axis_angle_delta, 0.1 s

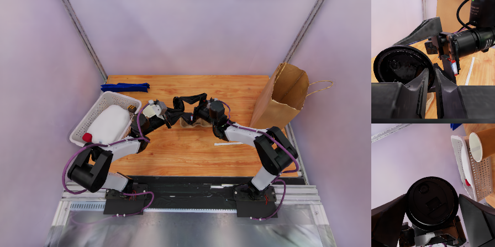R 354 41 230, 63 76 -13, -33 11 -94, 86. L 311 44 243, 49 -85 17, -87 -50 0, 11. Camera -172 12 954, 51 1 -86, 1 -100 -1

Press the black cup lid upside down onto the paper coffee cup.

right position: -0.1 0.0 0.3; rotation: 0.47 -0.76 0.44 0.7; gripper: 8.5
left position: 0.0 0.0 0.0; gripper: 0.4
